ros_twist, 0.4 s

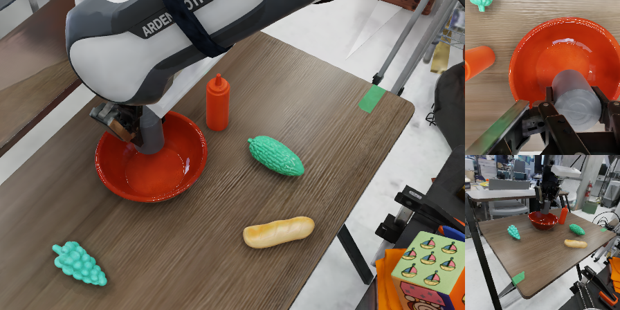R 682 54 113, -1 0 -100, -6 100 0, 43. Camera 308 346 724, 35 -44 -83, -79 -62 0

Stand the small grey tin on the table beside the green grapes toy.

twist: {linear: {x: 0.000, y: 0.000, z: 0.000}, angular: {x: 0.00, y: 0.00, z: 0.00}}
gripper: {position: 0.003}
